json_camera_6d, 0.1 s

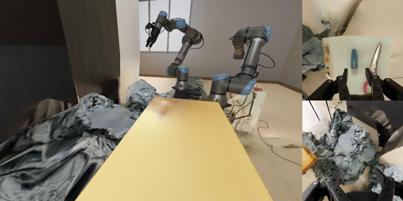R -28 -494 1208, -46 88 15, -41 -36 84, 88. L 1100 -226 1464, 8 91 41, 91 11 -40, 48. Camera 975, 0 -93 -38
{"right": {"position": [-0.028, -0.494, 1.208], "rotation": [-0.788, -0.328, -0.521, -0.408, -0.356, 0.841], "gripper": 0.088}, "left": {"position": [1.100, -0.226, 1.464], "rotation": [0.408, -0.403, 0.820, 0.910, 0.105, -0.401], "gripper": 0.048}}

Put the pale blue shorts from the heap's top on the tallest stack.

{"right": {"position": [-0.028, -0.494, 1.208], "rotation": [-0.788, -0.328, -0.521, -0.408, -0.356, 0.841], "gripper": 0.084}, "left": {"position": [1.099, -0.227, 1.464], "rotation": [0.408, -0.404, 0.819, 0.910, 0.105, -0.401], "gripper": 0.048}}
